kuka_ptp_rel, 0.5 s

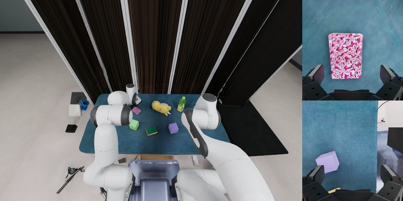R joints -1 -42 -1 -153 0 113 44, 333 -259 311, 3 0 -100, -100 0 -3, 85. L joints -2 35 0 -104 0 139 79, 650 228 56, -1 0 -100, -80 60 1, 85. Camera -86 13 1097, 63 3 -77, 5 -100 0

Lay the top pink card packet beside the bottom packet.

L: PTP_REL {A1 0.14, A2 2.63, A3 -0.24, A4 2.10, A5 0.36, A6 0.55, A7 0.88}
